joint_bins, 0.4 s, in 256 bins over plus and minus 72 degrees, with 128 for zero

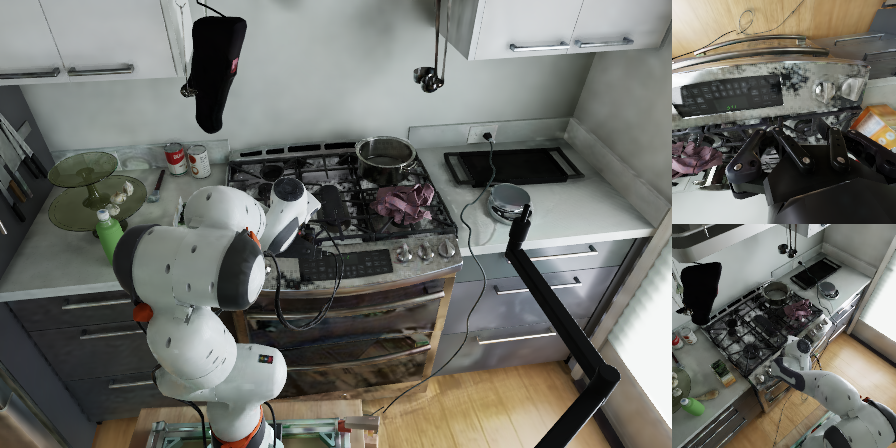R joints -3 -20 -10 -154 21 159 -32, 481 -101 131, 44 7 -90, -1 100 8, 61. Camera -508 -210 1044, 76 -2 -65, -2 -100 0

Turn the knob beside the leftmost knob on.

129 132 138 125 123 134 133 176
